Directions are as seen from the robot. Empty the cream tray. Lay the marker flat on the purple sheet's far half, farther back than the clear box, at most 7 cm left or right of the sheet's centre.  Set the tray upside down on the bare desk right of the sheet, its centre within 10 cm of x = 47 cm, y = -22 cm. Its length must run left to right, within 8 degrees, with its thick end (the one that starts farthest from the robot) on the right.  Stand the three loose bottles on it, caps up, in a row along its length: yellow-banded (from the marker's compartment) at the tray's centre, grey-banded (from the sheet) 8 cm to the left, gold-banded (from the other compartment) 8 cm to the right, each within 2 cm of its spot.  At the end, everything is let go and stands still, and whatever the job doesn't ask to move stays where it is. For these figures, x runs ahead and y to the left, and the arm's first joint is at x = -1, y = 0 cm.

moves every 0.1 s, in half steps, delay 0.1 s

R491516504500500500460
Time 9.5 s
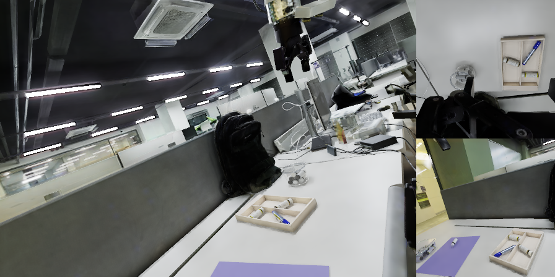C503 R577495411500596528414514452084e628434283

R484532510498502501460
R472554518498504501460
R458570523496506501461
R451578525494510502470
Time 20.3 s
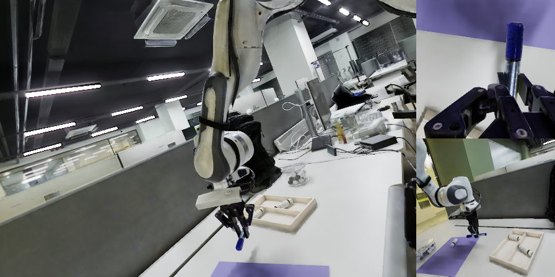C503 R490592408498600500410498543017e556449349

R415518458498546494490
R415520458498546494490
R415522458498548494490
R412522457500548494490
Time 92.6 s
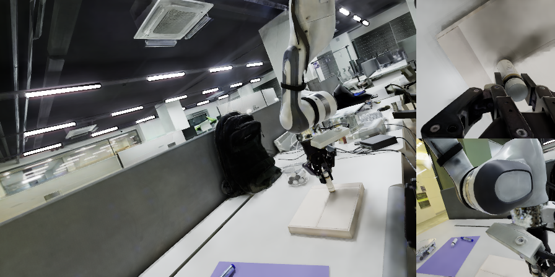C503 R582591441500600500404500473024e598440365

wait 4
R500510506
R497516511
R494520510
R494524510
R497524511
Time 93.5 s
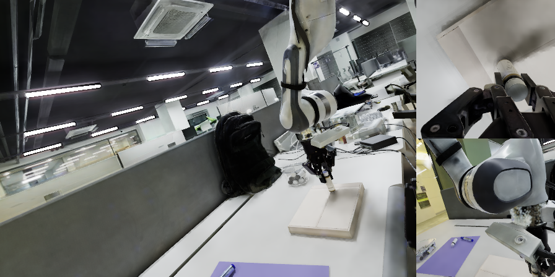C503 R582590441500600500404500473024e598439364

R497522513
R497518513500500500524
R497516513500500500524
R498514515500500500524
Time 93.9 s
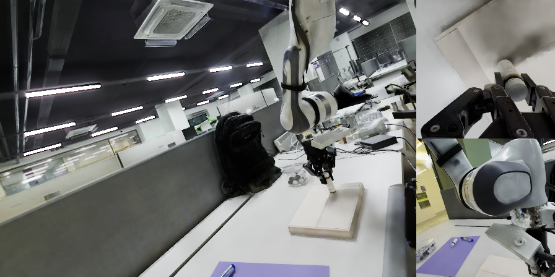C503 R582591440500600500404500473027e598440365

R497514513500500500517
R497512511500500500508
R498510509
R499504504
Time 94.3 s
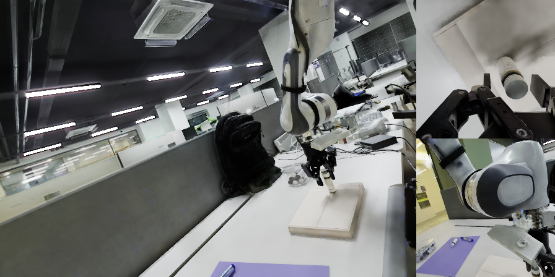C503 R582593442500600500404500473048e597441367

hold
hold
R501496498
R501496496
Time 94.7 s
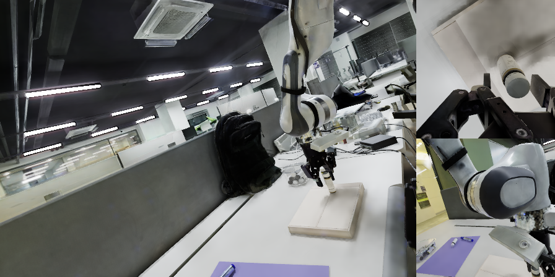C503 R582594442500600500404500473048e597442367

R501496496
R501490496
R501484496
R501466496
R501446496
R503422497
R504406493
R516414512
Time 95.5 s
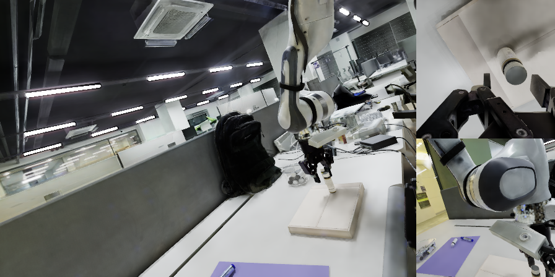C503 R582588444500600501404500473048e598440365

R527430534
R539456554
R547476569
R549492576494496502500
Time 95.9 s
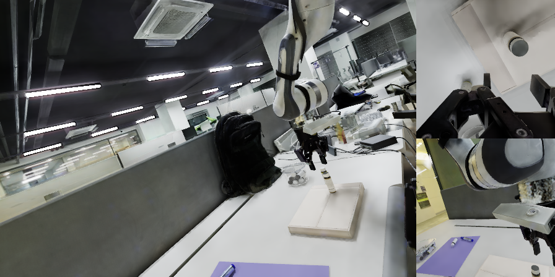C503 R585578450500600502403501474048e599437361

R544504582494496502500
R540516583494496502500
R534522576494496502500
R529522563494496502500
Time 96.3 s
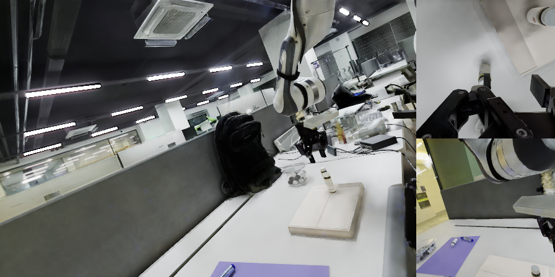C503 R591577461500600503403501474048e601440366

R520530546494496502500
R515532533494498502500
R510534522494498502500
R508530516494496502500
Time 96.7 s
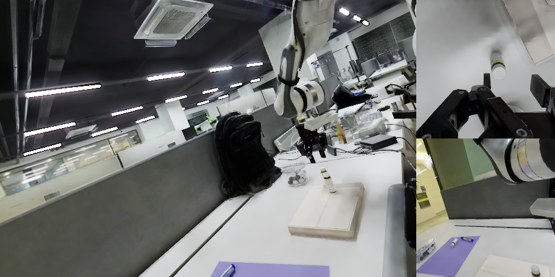C503 R594580468500600503403501474048e602445372

R507522511494496502500
R508520506494496502500
R507520504
R506520500
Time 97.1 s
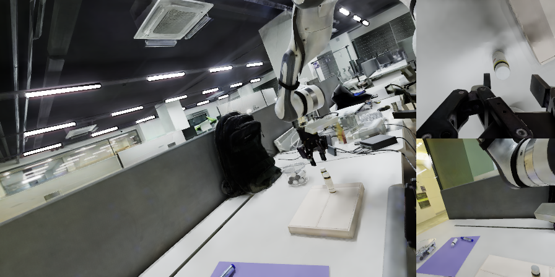C503 R594583470500600502403501474048e602448374

R506522500
R504518501
R505514503
R505508503
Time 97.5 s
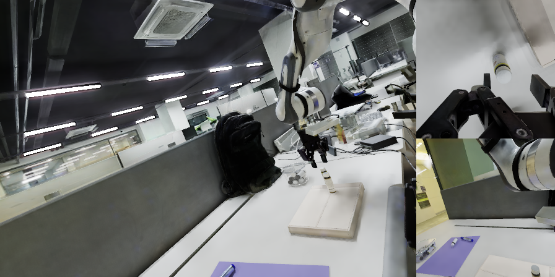C503 R595586470500600501403500474048e602449376

R505506503
R505504503
R504504501
R504504501
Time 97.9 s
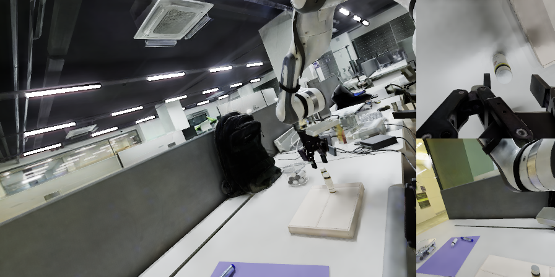C503 R595586470500600501404500474048e602449376

R504502499
hold
hold
hold
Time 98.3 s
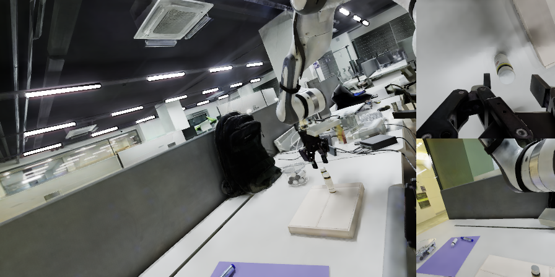C503 R595587470500600500404500473048e602450377

hold
hold
hold
R501524502
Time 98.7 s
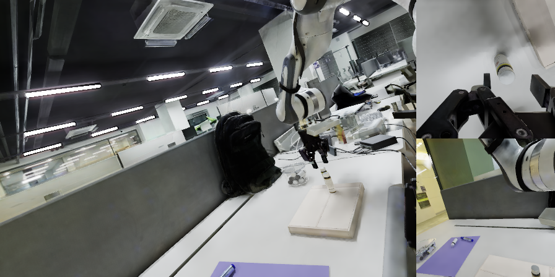C503 R595587470500600499404500473048e602450377

R502548506
R502562506
R503570510
R504556514
R502542516506500500500
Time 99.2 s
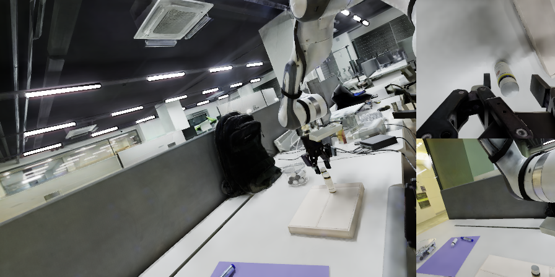C503 R596594469500600497404499473048e602454380

R502522516506500500500
R500510515506500500500
R499502513506500500500
R499502511506500500500
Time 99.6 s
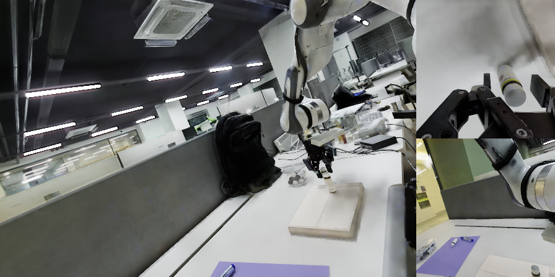C503 R596598470500600497404499473048e602456382

R501502510506500500460
R500502508506500500460
R500502506504500499460
R501504502502500499465
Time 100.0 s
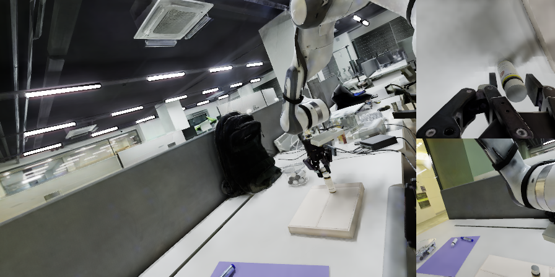C503 R596598471500600499404499473031e602456382

R499502498502500499473
R499502498502500499476
R499502498502500499476
R501502498500500500476
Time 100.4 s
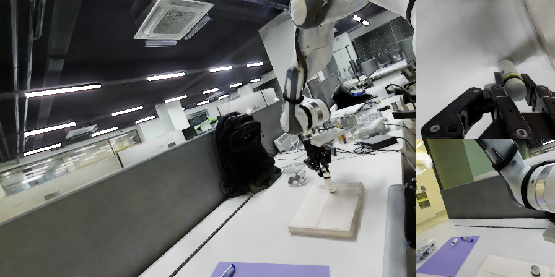C503 R596598471499600500404499473024e602456382

R501502496
R501502496
R501502496
R501502496
R500482494
R500464492
R497436488
R495410481500502500490
R487392464498506499490
R480386445496508499490
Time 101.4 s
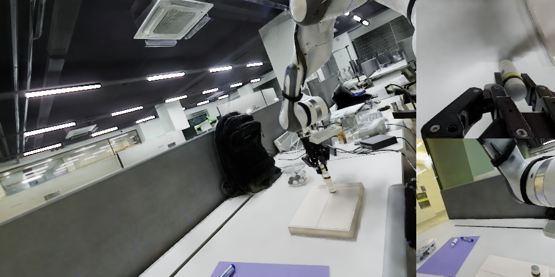C503 R596593473499600502404500473024e602454380

R469390427494512500490
R464396418494514500490
R460406409493516498490
R461412405493516498490
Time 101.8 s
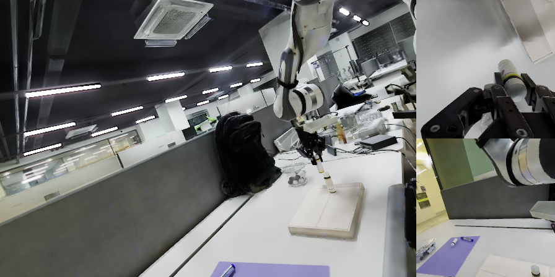C503 R592580468499600503403499476024e601445372

R460418401493516498490
R459420399495516497490
R459426397496516499490
R458432393496516499490
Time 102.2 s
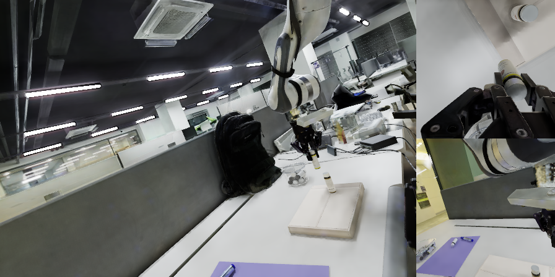C503 R585572458499600502402500480024e599437362

R457440391496516499490
R455448390495516497490
R453464388495516497490
R453476388495516497490
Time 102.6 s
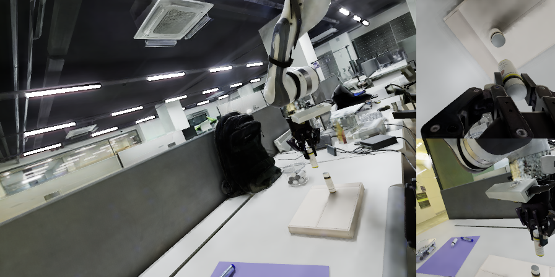C503 R579566446499600502401499486024e598432351

R456500396496516499490
R461518407498516499490
R468542426499516498490
R474558441499516498490
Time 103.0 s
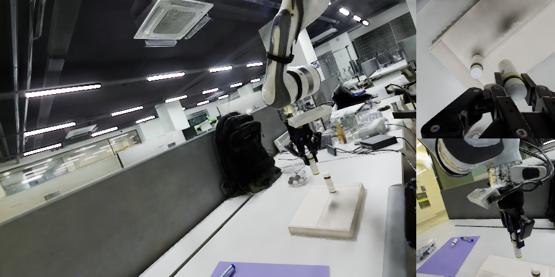C503 R572568433499600500400499491024e597429345

R483568457499514498490
R487570474499512498490
R490562486499510498490
R492554494499508498490
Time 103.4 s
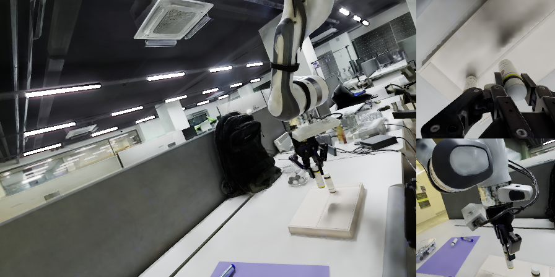C503 R570578427499600500400499496024e595431348

R493544498499506498490
R494536500
R494528500
R494520502
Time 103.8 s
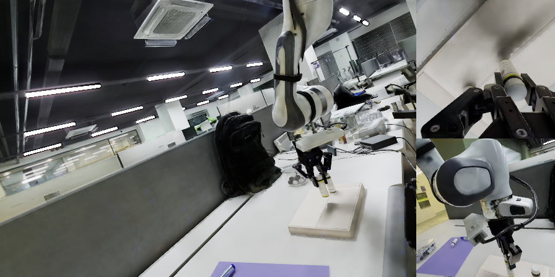C503 R570585426499600500400499497024e594433353

R492516502
R493514504
R493516504
R493516504
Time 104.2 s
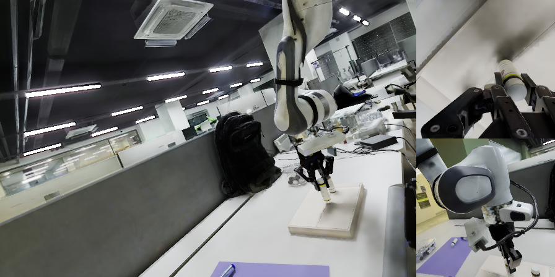C503 R570589426499600500400499497024e593435356

R493514506
R493508506
R494502508
R494498508
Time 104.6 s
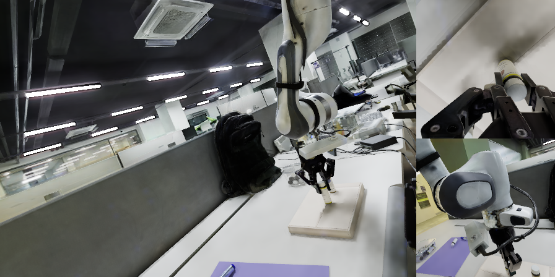C503 R570591425499600500400499497024e593436358

R494496508
R494496508
R495496505
hold
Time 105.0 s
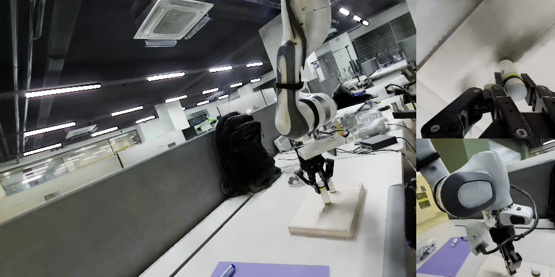C503 R569591426499600501400499498024e592436358

hold
R503500497
R503500497
hold
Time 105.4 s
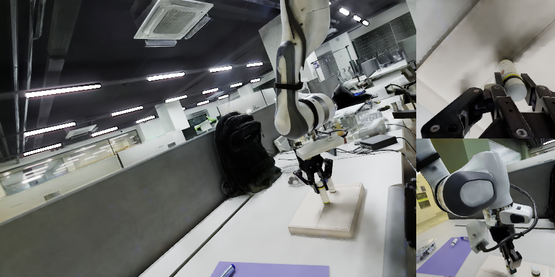C503 R569591427500600500400500499024e592436358

hold
hold
hold
R499506504
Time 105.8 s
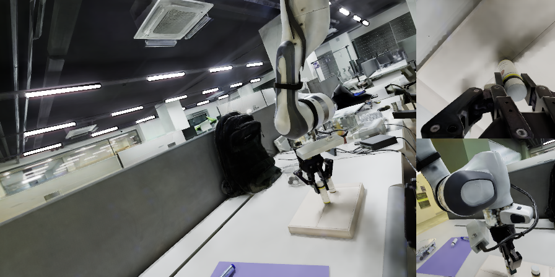C503 R569591426500600500400500499024e592436358

R499514511
R499518511
R498520509
R500516506
R499516504
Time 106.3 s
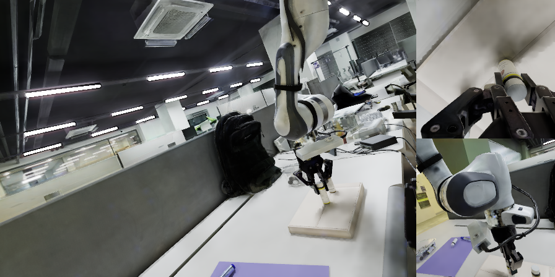C503 R569591427500600499400500499024e592437359

R499516504502500499524
R499516504502500499524
R499516504502500501524
R499512504502500501517
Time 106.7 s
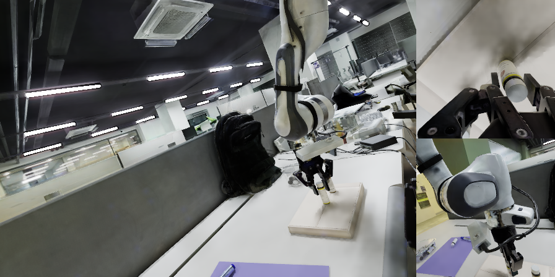C503 R569592427501600499400501499035e591437359

R500506506502500501509
R499502504
R499498504
R499496502
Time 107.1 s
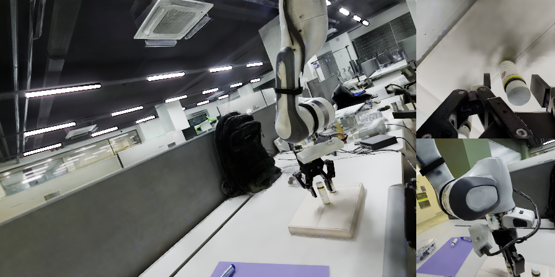C503 R569594428500600500400500499048e591438361

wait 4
R501492498
R501486498
R501466498
R501446498
R498422494
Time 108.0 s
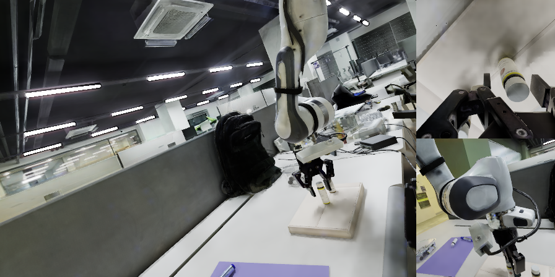C503 R568593429500600501400500499048e591438360

R498404486
R475414469498494501500
R451428453500490500500
R432454435500482500500
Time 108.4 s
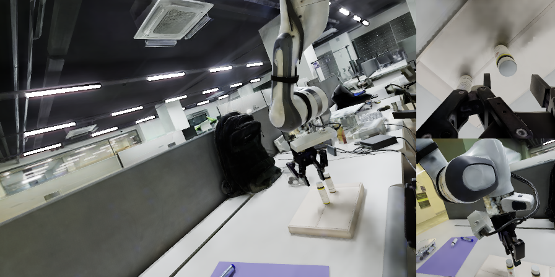C503 R567582430500600503400500497048e593434353

R421470425500478500500
R421482425502476499500
R424486431504476499500
R428488436506474500500
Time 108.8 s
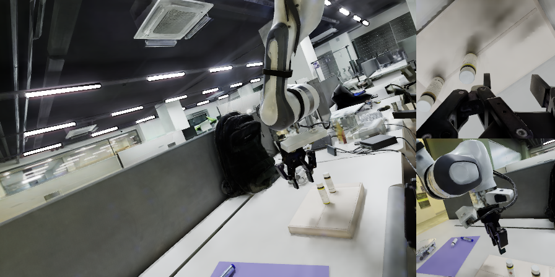C503 R554579423499600504401499486048e591431348

R429490440508474500500
R427492440509472502500
R427492442511472501500
R427494442509472502500
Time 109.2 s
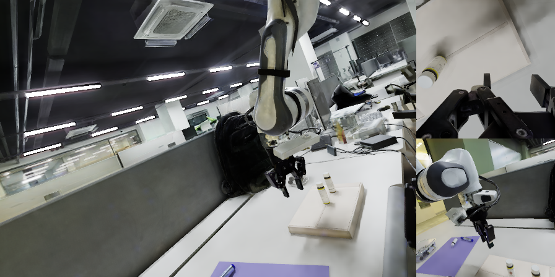C503 R541578415497600507404499471048e588431345

R427494442509472502500
R425494443509474502500
R426496445509474504500
R426500445509474504500
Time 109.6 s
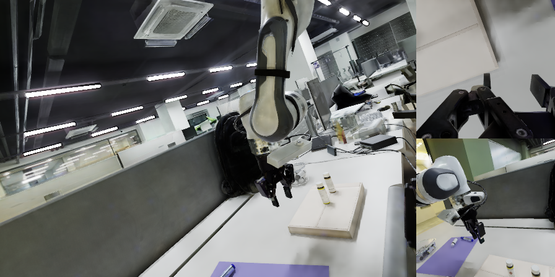C503 R529578408495599510410500457048e585431343

R426504445507472504500
R424508447507472504500
R422512448507472504500
R419514451505472505500
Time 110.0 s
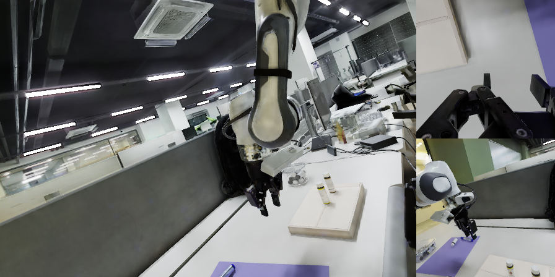C503 R517578401491599514417500444048e582431341

R417516451505474505500
R414516456505474505500
R412516457505474505500
R411518459505472505500
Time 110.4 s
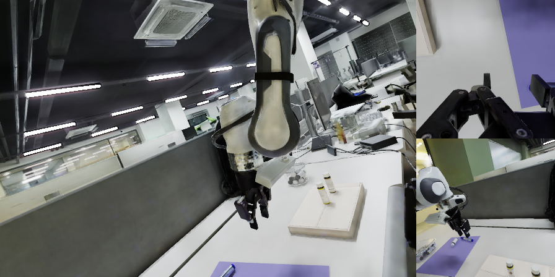C503 R505579393486598515426500433048e578432341

R411520461505472505500
R412520463505472505500
R414522462505474505500
R412522463504474507500
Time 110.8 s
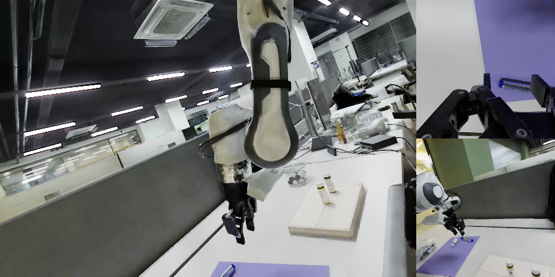C503 R492580386481597516437500422048e573435342

R412524463504474507500
R412526463504472507500
R412528465504472507500
R412530465504470507500
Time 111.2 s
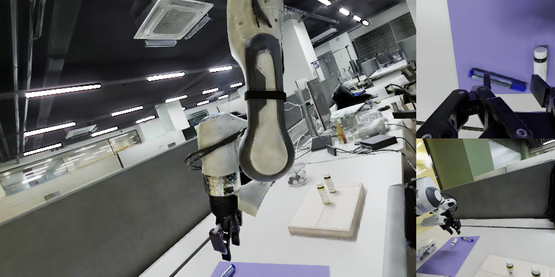C503 R480582379475596515448499414048e567439343

R412530465505470505500
R415534466505472505500
R422534471505476505500
R435532480503480503500
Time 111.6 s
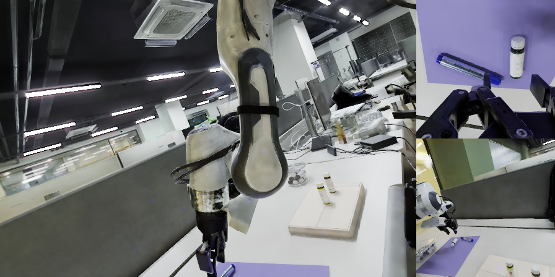C503 R468585372470595513459499409048e560443344

R452536490503484503500
R466538496502488501500
R475538500502490501500
R481536499502492501500
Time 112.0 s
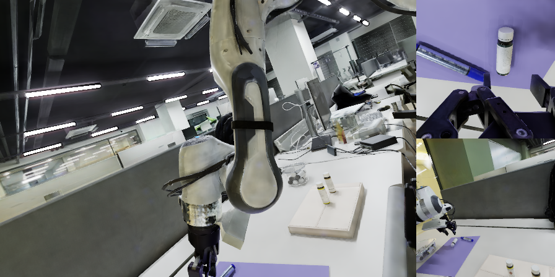C503 R462590369468594511464499407048e555448345

R484528500502492501500
R488524501502494499500
R491522504
R493522504
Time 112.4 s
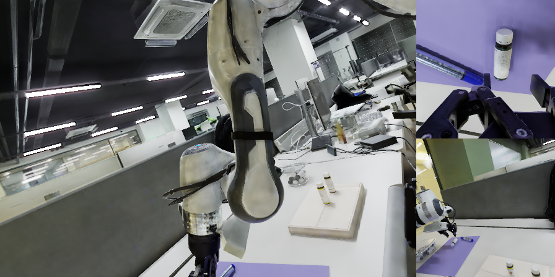C503 R461593369468594511466499406048e552451345

R495524505
R495522503
R495516503
R494510502
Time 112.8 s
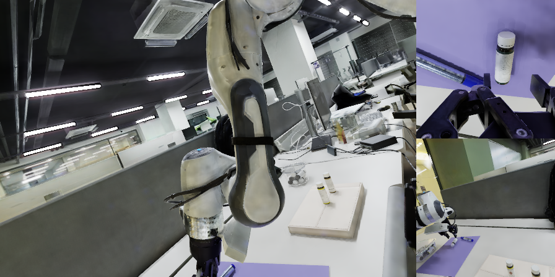C503 R460596369468594511466499406048e551452345

R495506503
R495504503
R495504503
R497504503
